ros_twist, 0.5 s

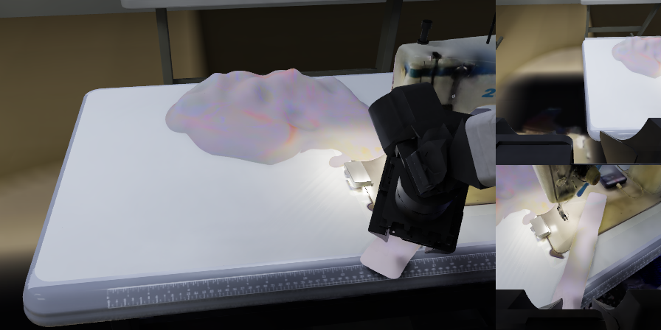R 333 -262 39, 58 -32 -75, -50 -87 -1, 48. L 338 278 229, 76 -1 -65, -2 -100 -1, 73. Camera -91 1 489, 81 -10 -58, -12 -99 0

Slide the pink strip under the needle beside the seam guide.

right_twist: {linear: {x: 0.052, y: -0.011, z: -0.007}, angular: {x: 0.10, y: 0.17, z: -0.45}}
right_gripper: {position: 0.074}
left_twist: {linear: {x: 0.000, y: 0.000, z: 0.000}, angular: {x: 0.00, y: 0.00, z: 0.00}}
left_gripper: {position: 0.073}
